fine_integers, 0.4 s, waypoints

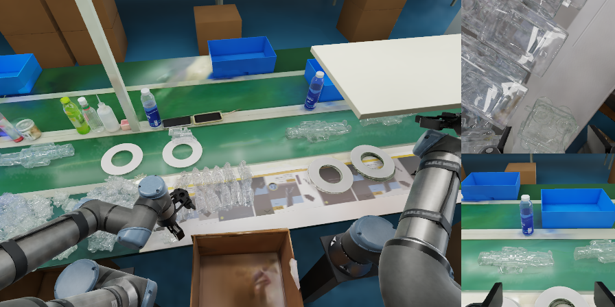R 260 -660 429, 84 0 -54, 0 -100 1, 88. L 181 205 50, 0 0 -100, -81 -59 0, 75. Camera -221 47 960, 63 -10 -77, -16 -99 0
25967,-65959,42927,27522,19,15040,8759,18076,20549,4961,27967,-14198,-9,7527

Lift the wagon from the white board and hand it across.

25967,-65959,42929,27522,19,15040,8760,17945,20559,2142,27936,-14258,-17,7537
